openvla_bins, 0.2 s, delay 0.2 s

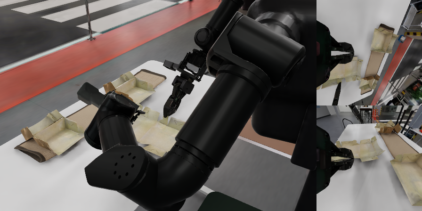R 34 39 1232, -48 87 7, 51 22 83, 2. L -166 88 1026, -28 34 90, 48 -76 44, 0. Camera 737, 0 -84 -54

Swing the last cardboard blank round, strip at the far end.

125 132 128 128 125 126 0 128 128 128 128 128 128 0
